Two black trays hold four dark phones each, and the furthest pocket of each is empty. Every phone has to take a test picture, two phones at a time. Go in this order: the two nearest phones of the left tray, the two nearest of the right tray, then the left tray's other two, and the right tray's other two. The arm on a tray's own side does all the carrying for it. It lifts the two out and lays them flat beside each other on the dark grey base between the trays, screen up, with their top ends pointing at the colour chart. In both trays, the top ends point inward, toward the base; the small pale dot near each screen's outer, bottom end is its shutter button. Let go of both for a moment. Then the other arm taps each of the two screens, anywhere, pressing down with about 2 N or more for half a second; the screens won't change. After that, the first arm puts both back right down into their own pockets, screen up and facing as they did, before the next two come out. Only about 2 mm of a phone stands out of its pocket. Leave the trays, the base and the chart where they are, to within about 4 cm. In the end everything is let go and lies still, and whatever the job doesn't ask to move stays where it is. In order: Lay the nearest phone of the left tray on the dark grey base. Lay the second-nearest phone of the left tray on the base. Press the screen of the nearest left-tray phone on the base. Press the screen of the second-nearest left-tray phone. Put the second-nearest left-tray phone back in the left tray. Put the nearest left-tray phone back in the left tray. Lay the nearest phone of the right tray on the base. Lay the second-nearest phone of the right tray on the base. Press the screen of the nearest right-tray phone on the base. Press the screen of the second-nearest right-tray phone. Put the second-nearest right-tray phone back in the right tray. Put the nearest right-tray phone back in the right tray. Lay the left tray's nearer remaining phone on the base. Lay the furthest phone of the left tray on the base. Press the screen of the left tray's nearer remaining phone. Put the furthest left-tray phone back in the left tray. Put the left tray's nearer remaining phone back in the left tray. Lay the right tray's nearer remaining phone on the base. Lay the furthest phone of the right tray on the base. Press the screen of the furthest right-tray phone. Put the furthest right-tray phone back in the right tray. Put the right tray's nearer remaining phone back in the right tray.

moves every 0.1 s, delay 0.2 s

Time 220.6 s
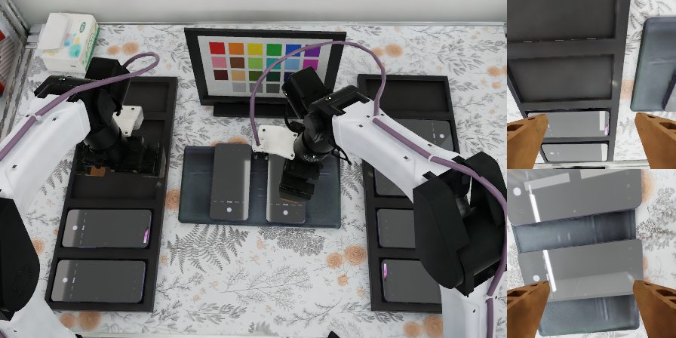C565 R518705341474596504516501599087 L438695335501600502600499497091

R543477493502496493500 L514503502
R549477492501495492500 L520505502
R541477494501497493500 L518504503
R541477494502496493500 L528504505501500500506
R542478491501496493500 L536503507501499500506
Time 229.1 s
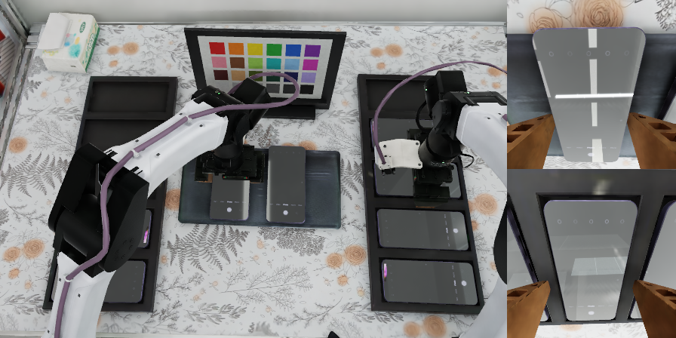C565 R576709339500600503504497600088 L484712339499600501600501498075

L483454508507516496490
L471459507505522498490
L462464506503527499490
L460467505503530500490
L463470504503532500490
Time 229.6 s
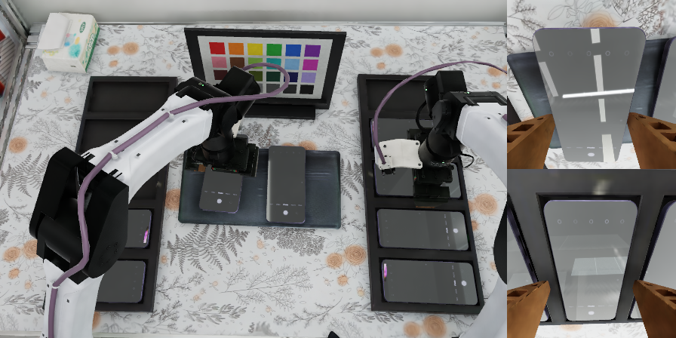C565 R576709339500600503504497600088 L478705342502600505599499484075

L466472503503534499490
L467473505502535499490
L466473506502535499490
L466474507503534499490
L467473508503534499490
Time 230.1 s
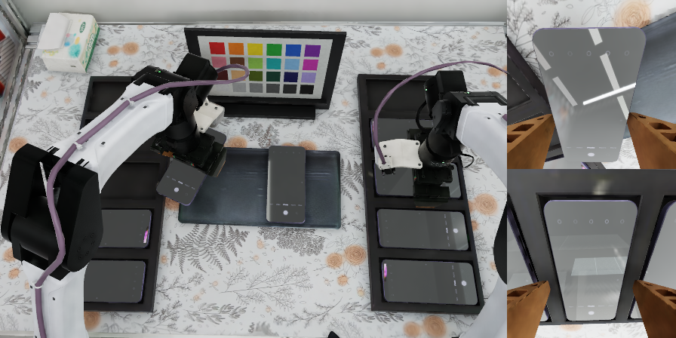C565 R576709339500600503504497600088 L463704346501600503588500452075

L468473509503535499490
L469473510503535499490
L470473514503535499490
L471473517504535499490
L471476520503535499490
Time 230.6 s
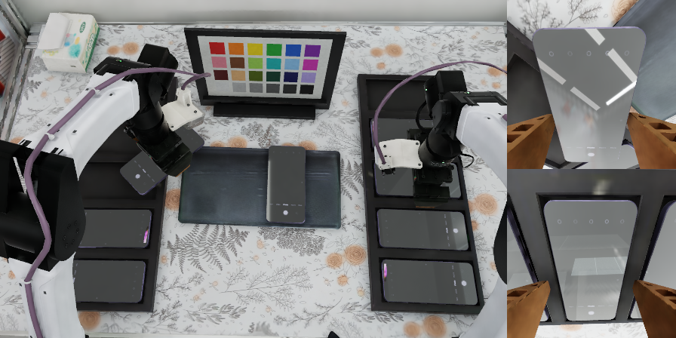C565 R576709339500600503504497600088 L448703350501600501566500425075

L470483518501534500490
L470489517499534501490
L471492515499534501490
L471493516499535501490
L473493516500533501490
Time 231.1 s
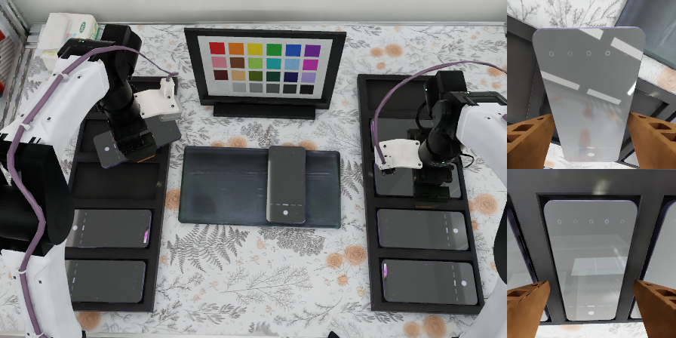C565 R576709339500600503504497600088 L436701359501600503535503406075

L481491512500526500490
L486494508500522500490
L489496506499519500490
L492494505499514500490
L494496503500509500490
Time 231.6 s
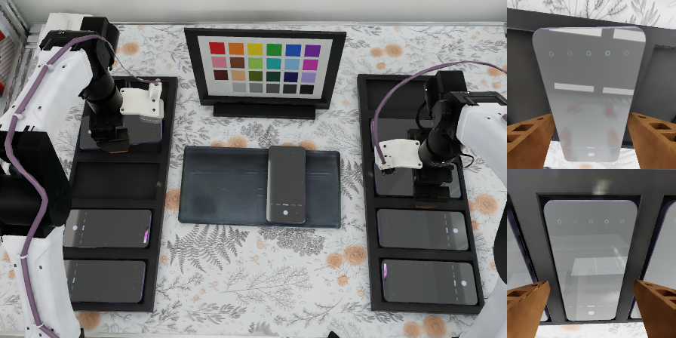C565 R576709339500600503504497600088 L429704364500600502508502400075

L496497501500506499490
L497498500501504499490
L498500500501504499490
L498502500501503499490
L498501502
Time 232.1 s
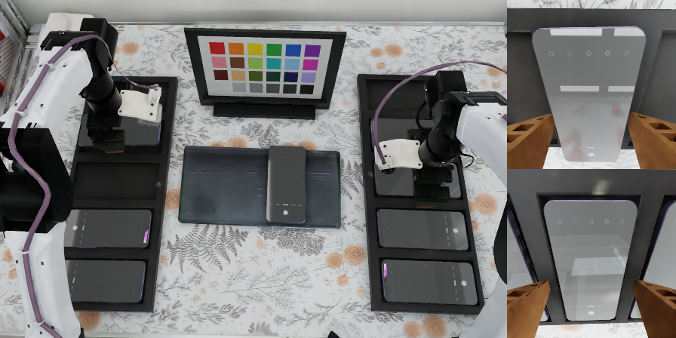C565 R576709339500600503504497600088 L428707364500600501502501400075

L498501504502502499490
L498501504
L498499503
L498498502
L498497502
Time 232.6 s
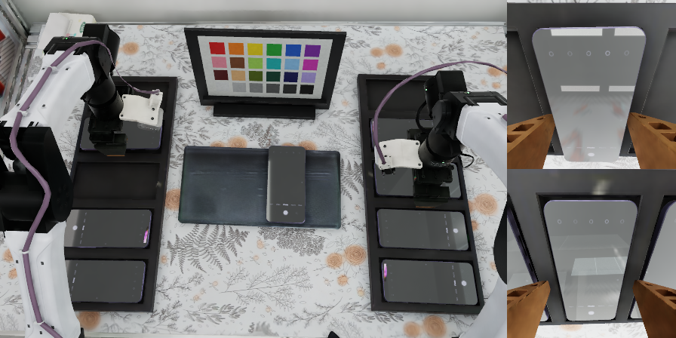C565 R576709339500600503504497600088 L428709364500600501501501400075

L498496502
L498496502
L498496502
L499496502
L500496502
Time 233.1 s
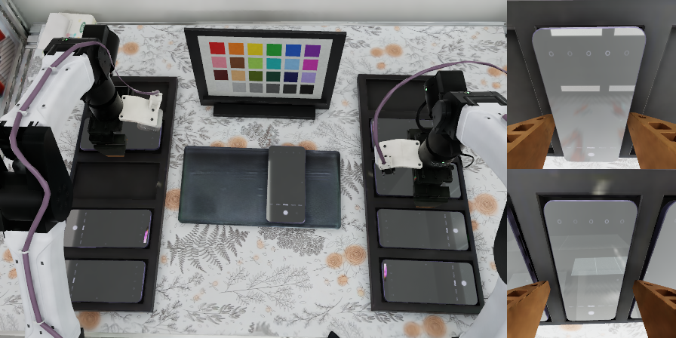C565 R576709339500600503504497600088 L427709364500600501500501400075

L502496502
L502496502
L501496502
L501496502
L501497502
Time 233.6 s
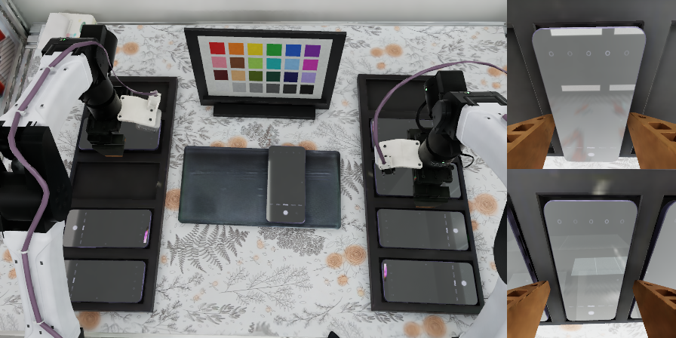C565 R576709339500600503504497600088 L427709364501600501500501400075

L500497501
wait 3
L500501499
L500503499
L500505498498500500490
L500507498
L500508497
L500510496497500500490
L500512496496500500490
L500514496496500500490
L500514495496500500490
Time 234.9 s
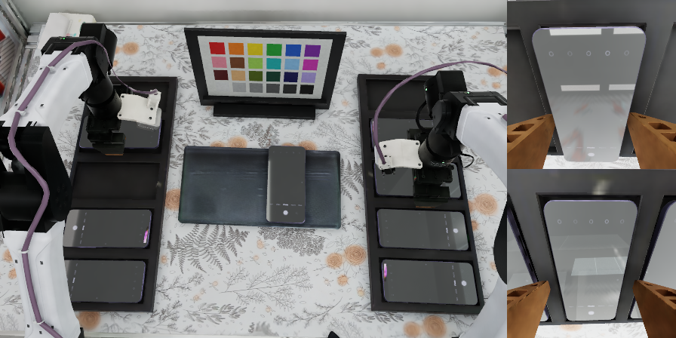C565 R576709339500600503504497600088 L427709365501600501500502400075

L500512495496500500490
L500511495497500500490
L500512495496500500490
L500514495496500500490
L500515494495500500490
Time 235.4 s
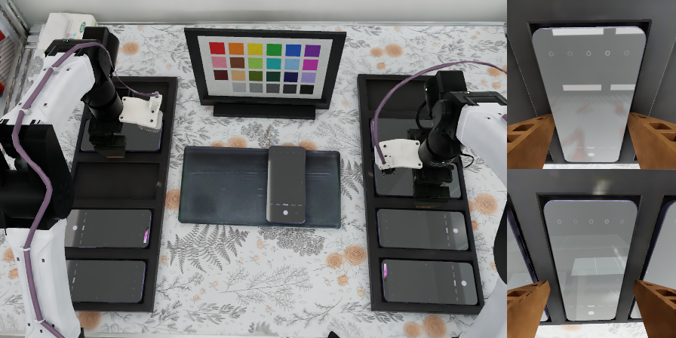C565 R576709339500600503504497600088 L427711365501600500500500400075

L500517494495500500490
L500519493495500500490
L500521492494500500490
L500523492494500500490
L500500500500500500490
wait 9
L500501500500500500514
L500501500500500500514
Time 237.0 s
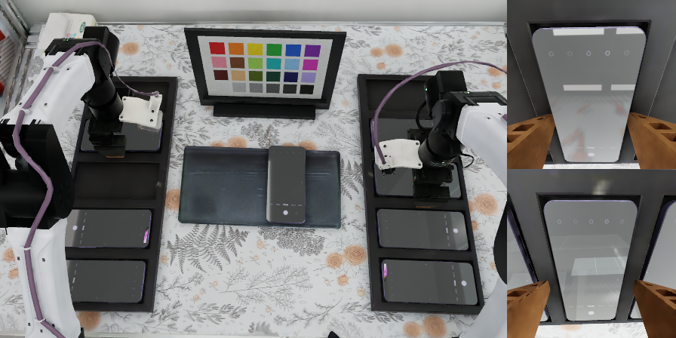C565 R576709339500600503504497600088 L427711365501600499500499400075

L500501500500500500511
L500502504
L500502505
L500502506
L500491508505500500500
L500480510508500500500
L500471512511500500500
L500461513513500500500
L506461506511496500500
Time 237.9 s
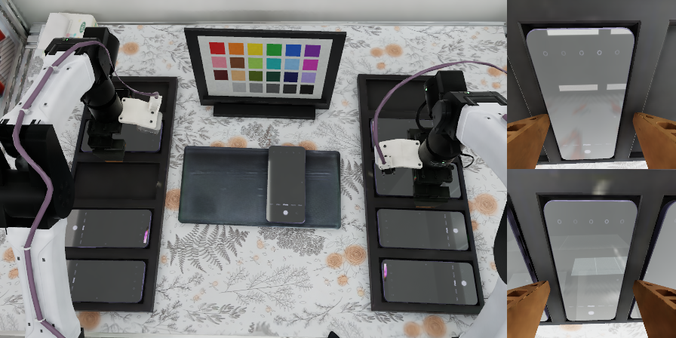C565 R576709339500600503504497600088 L427711364501600498500498400088

L512468498508493500500
L524478488505486499510
L534487479502480499510
L534491481501482499505
L536490484502479500500
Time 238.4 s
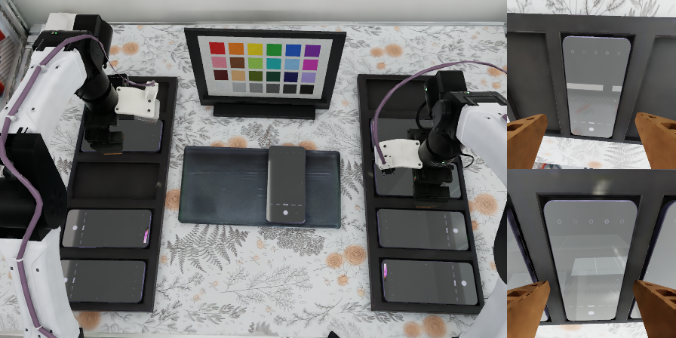C565 R576709339500600503504497600088 L430702362502600505509505401097

L535490486503476500500
L527491487503478500500
L532490487503478501500
L535491487503475501500
L528491489503478501500
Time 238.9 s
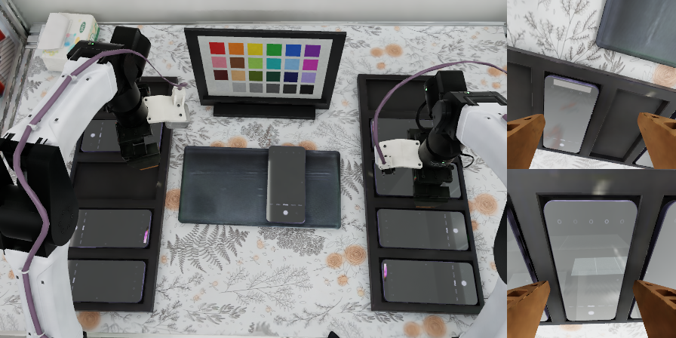C565 R576709339500600503504497600088 L444701356502600503529503404097

L531492488502477501500
L533492488503475501500
L527492489503478501500
L531492488502477501500
L534492488502475501500
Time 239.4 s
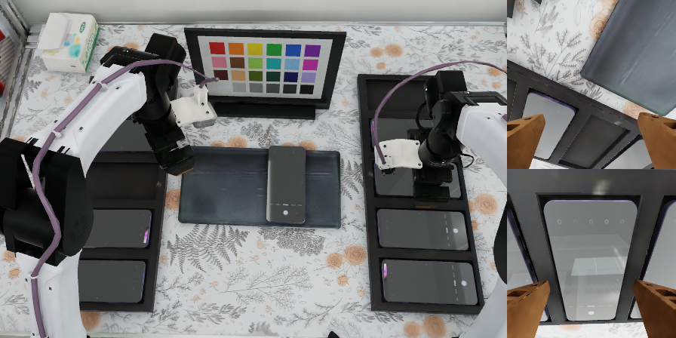C565 R576709339500600503504497600088 L458701351502600503551502414097

L527491490502478502500
L531491491502477502500
L534492491501475502500
L527495492500478502500
L530502488498478502500
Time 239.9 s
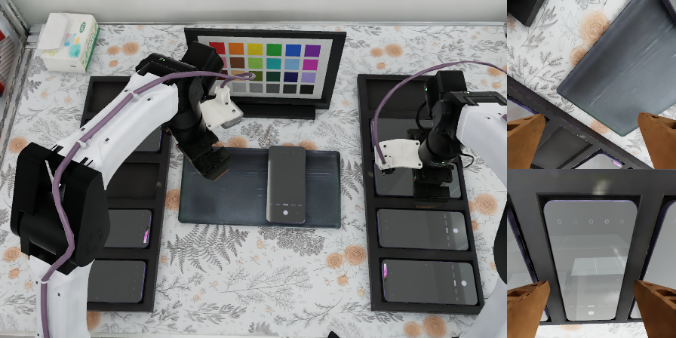C565 R576709339500600503504497600088 L471698348504600505570501429097

L531508485496476503500
L525508488496479504500
L530506488497477503500
L533505487497475503500
L526505489497478503500
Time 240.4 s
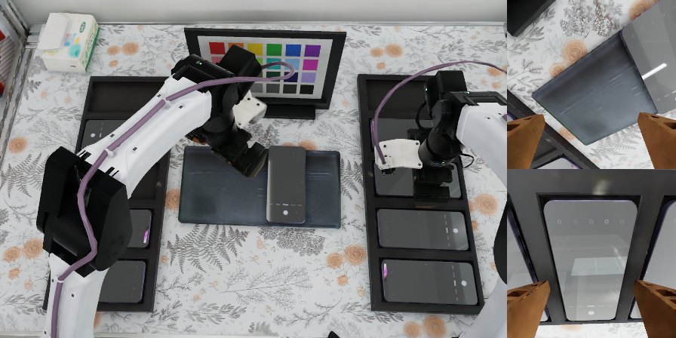C565 R576709339500600503504497600088 L485698345504600505584499446097

L530507487497478503500
L531508486496476504500
L526508488497479504500
L529510487497478503500
L527511485496477504500
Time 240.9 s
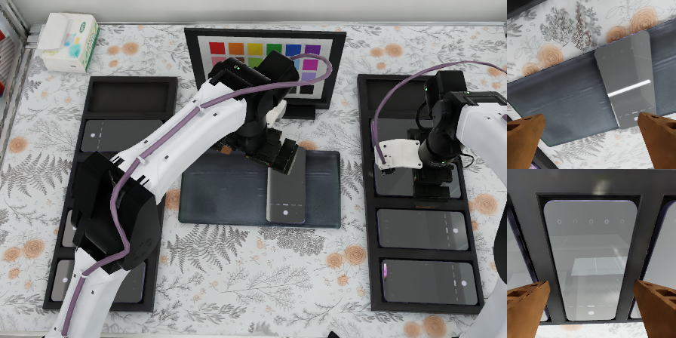C565 R576709339500600503504497600088 L499698343505600506595497468097

L525510488496479504500
L522512488496481504500
L516514485495483504500
L509513487496487505500
L503516488496491505500
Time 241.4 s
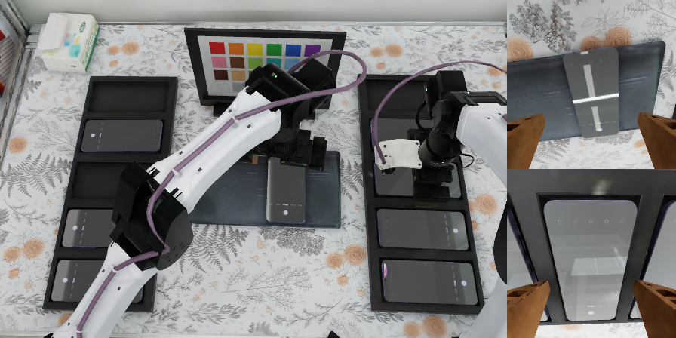C565 R576709339500600503504497600088 L511699341505600505599495489097

L499518490497495504500
L498520491498497504500
L499520493498498504500
L504510498
L506507501503498499500
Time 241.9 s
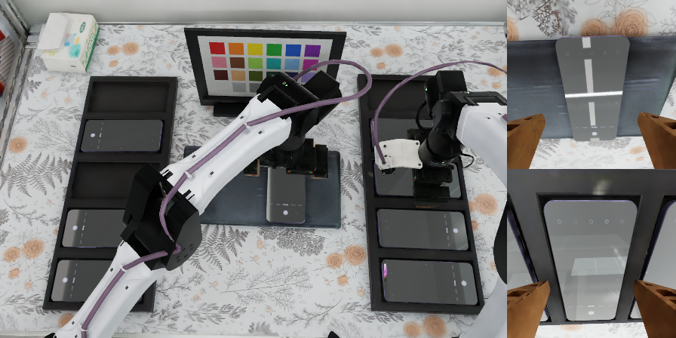C565 R576709339500600503504497600088 L510705338500600500600500495097

L505510500503498500500
L504511499
L505503500503499500500
L505499500503499499500
L504498499
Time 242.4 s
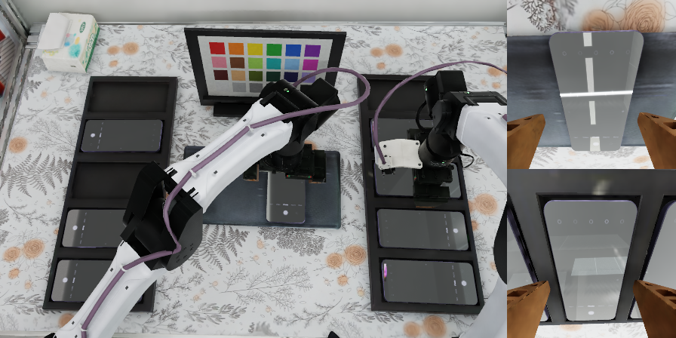C565 R576709339500600503504497600088 L510709338500600500600500496097

L504498499
L504497498
L504497498
L503497498
L502495499
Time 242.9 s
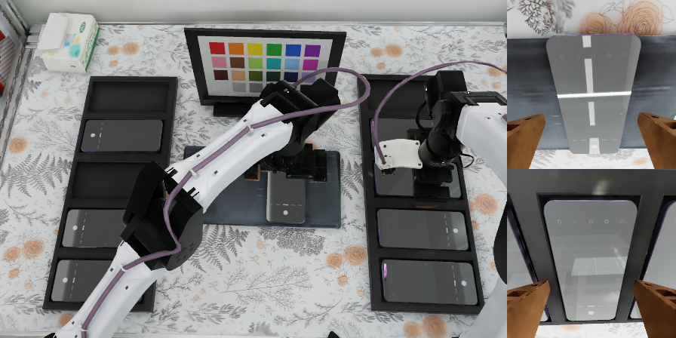C565 R576709339500600503504497600088 L511710338501600500600499496097

L502493501
L501492502
L500494502
L499497501
L498501501
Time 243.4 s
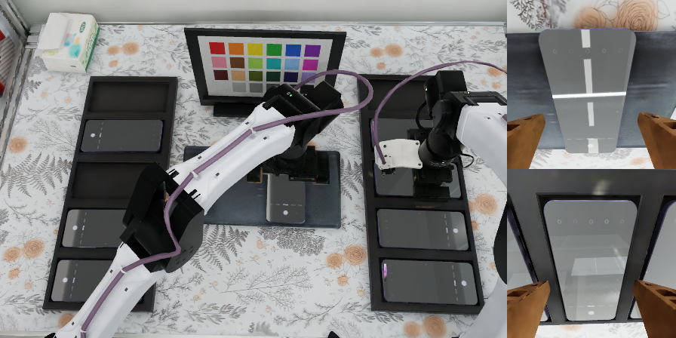C565 R576709339500600503504497600088 L512709337502600501600498497097

L498502500
L498502500
L498502500
L498502500
L498502500
L499502500
hold
L499504500
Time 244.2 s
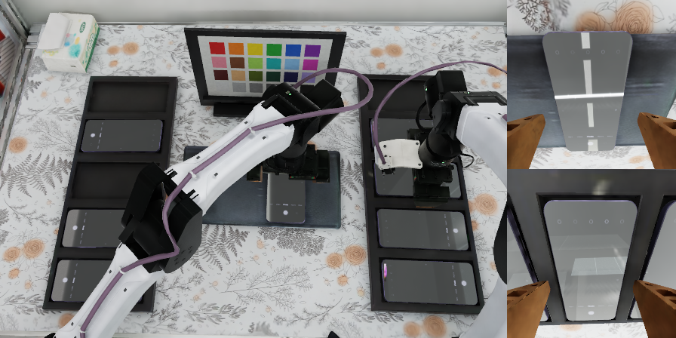C565 R576709339500600503504497600088 L512708338501600502600499497097

L499507500499500502500
L499508500
L500510500
L500513500499500502500
L501514499
L501514499
L501514499
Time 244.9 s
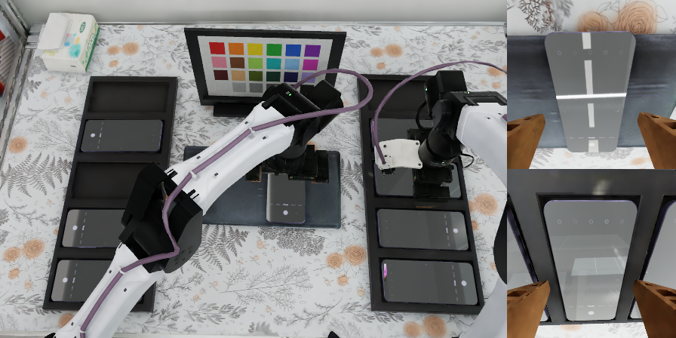C565 R576709339500600503504497600088 L511709338501600502600499497097

L501514499
L501514499
L501514499
L500513499
L500510499
L500504500
hold
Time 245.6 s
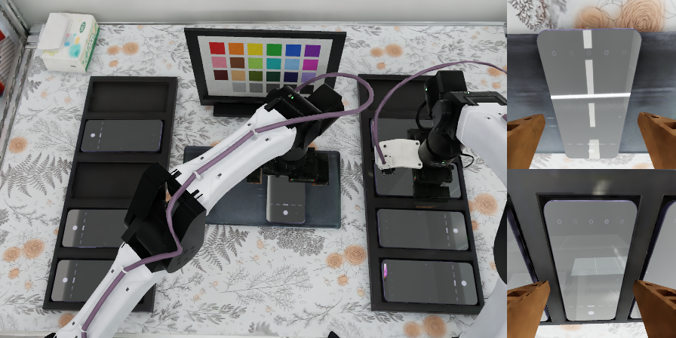C565 R576709339500600503504497600088 L511712337499600501600501497097

L501497501
L501497501
L501497501
L501497501
L501498501
L501498501
L501497501
L500498500
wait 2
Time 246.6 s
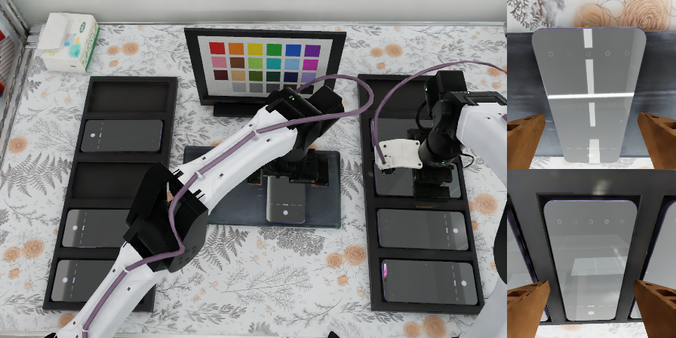C565 R576709339500600503504497600088 L512712338499600501600501497097

hold
L499500499499500500466
L499500499499500500466
L499500499499500500481
L500500499499500500489
L500500499499500500489
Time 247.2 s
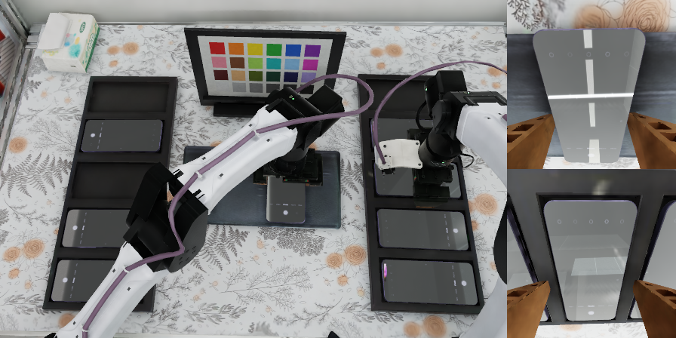C565 R576709339500600503504497600088 L511712338499600501600501497075

L500500499499500500489
L501487501501500498490
L503474503503500496490
L504464504505500495490
L505453505507500493490
L497453503506504494490
L489454502506508495490
L473457501505515496490
L462465502504521497490
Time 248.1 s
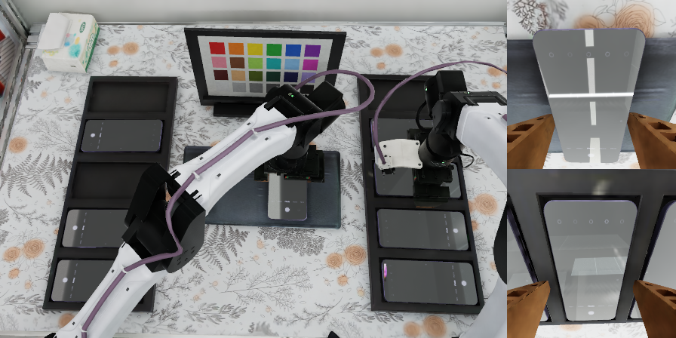C565 R576709339500600503504497600088 L512707338501600503600499495075

L469472508505518496490
L468476513506520495490
L468477511506523495490
L476478508506521495490
L472476508506522495490
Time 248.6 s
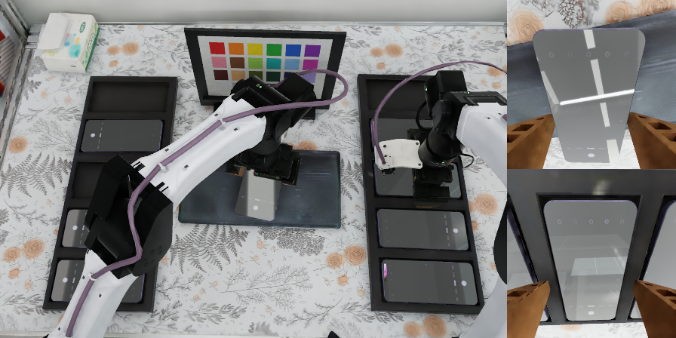C565 R576709339500600503504497600088 L497704336499600501597501475075

L468477510507524495490
L474479507506520495490
L469479508506522496490
L467480508506525496490
L474482506505521496490
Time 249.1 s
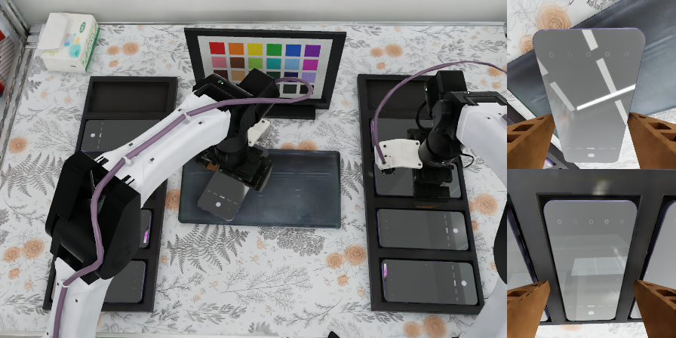C565 R576709339500600503504497600088 L484702337500600501589501454075

L469481506505522496490
L467482506506524496490
L472483503505521496490
L469482504505522496490
L467483506506525496490
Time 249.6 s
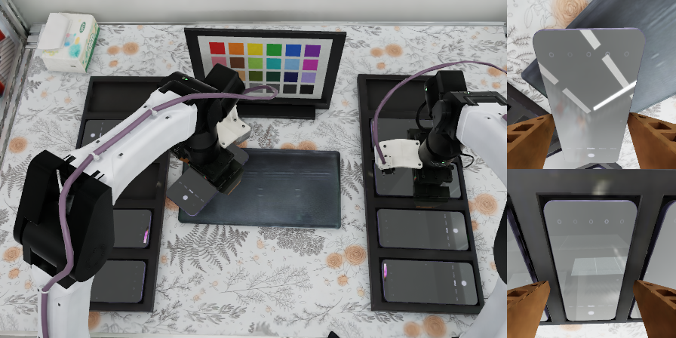C565 R576709339500600503504497600088 L471702338499600499575500434075

L473484504505521496490
L469484504505523497490
L467484504506525497490
L473486501505522497490
L467485502505523497490
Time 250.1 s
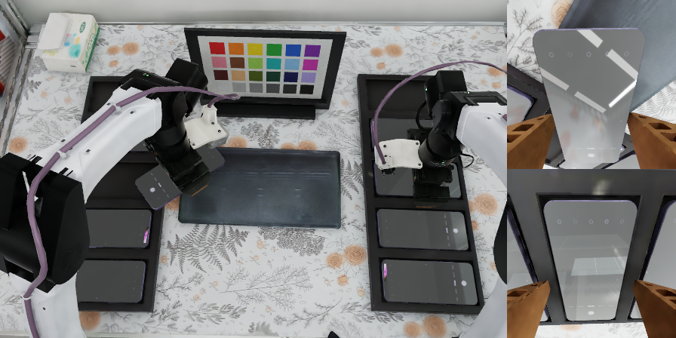C565 R576709339500600503504497600088 L459701339499600499557500418075

L465486503506525497490
L472487502505521498490
L468488502505522498490
L466489503505525498490
L472489501505522498490
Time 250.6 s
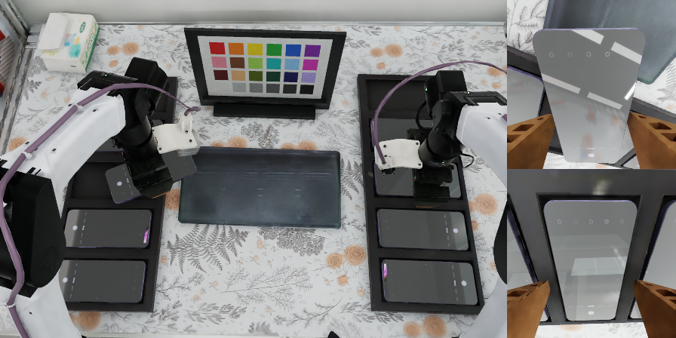C565 R576709339500600503504497600088 L445701339499600499538499407075

L466491501505523499490
L468492502506524499490
L472492501506522499490
L473495502506519499490
L478497502506517499490
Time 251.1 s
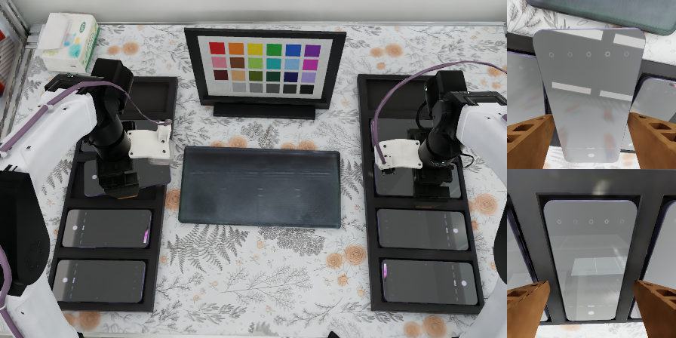C565 R576709339500600503504497600088 L433702339500600498515498401075

L485496502506514499490
L491498502506509499490
L496499503506506499490
L497500503505504499490
L497500503505503499490
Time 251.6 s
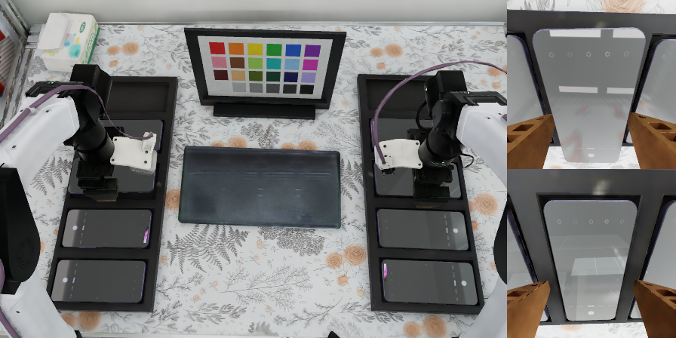C565 R576709339500600503504497600088 L428706339500600499502499400075

L497500503505502499490
L497502502504502499490
L497503501503501499490
L497503502503501499490
L497502501503501499490
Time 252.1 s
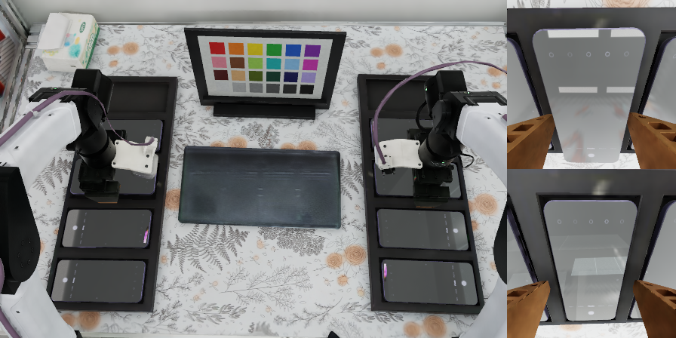C565 R576709339500600503504497600088 L428708340500600501500501400075

L497501500
L497500499
L497499500
L497498500
L498497500
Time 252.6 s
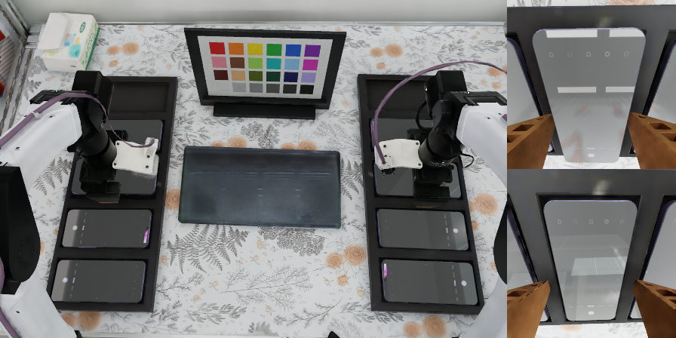C565 R576709339500600503504497600088 L428709340500600502500502400075

L499496500
L500496501
L501495501
L501494502
L502495501
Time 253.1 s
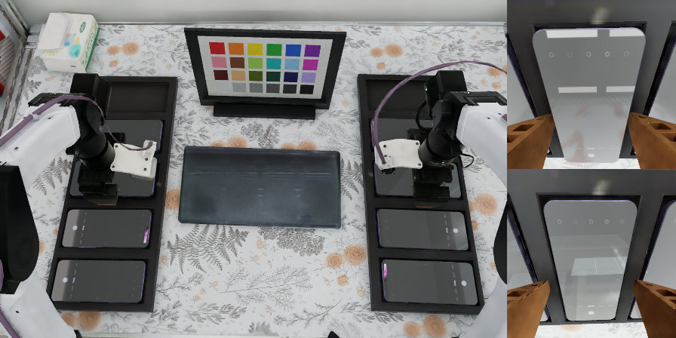C565 R576709339500600503504497600088 L427709339500600502499502400075

L501497501
hold
hold
hold
L500503499
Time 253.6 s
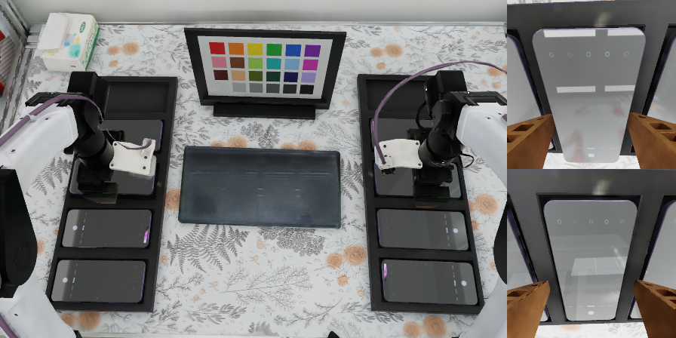C565 R576709339500600503504497600088 L427708340501600503500503400075

L500505499498500500490
L500506498
L500508498497500500490
L500510497496500500490
L500512496496500500490
L499514496495500500490
L499516495494500500490
L500518495494500500490
L500519494493500501490
L500520494493500501490
L500520494493500501490
L500520494493500501490
L500520494493500501490
L500520493493500501490
